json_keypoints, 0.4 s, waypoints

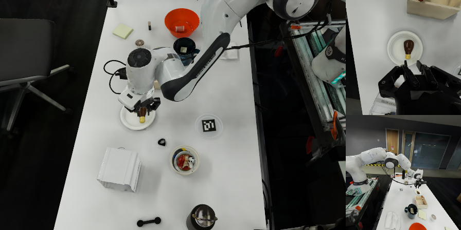R 750 99 76, 7 1 -100, -99 -7 -7, 38. Camera 659 591 1012, -3 -45 -89, -100 6 0
{"arm": {"points": [741.3, 98.7, 195.2, 778.9, 101.6, 77.6, 720.9, 97.3, 73.5]}}

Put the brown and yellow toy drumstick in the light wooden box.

{"arm": {"points": [748.7, 90.1, 180.4, 787.8, 91.8, 63.3, 730.2, 89.0, 58.3]}}
